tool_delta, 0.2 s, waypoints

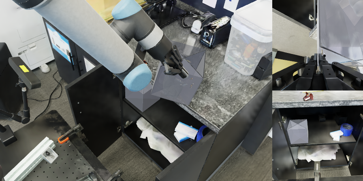R 155 584 618, 66 74 -12, 22 -3 98, 3. Camera 1179, 0 74 68, 100 0 0

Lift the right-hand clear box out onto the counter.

R480523548522497519497
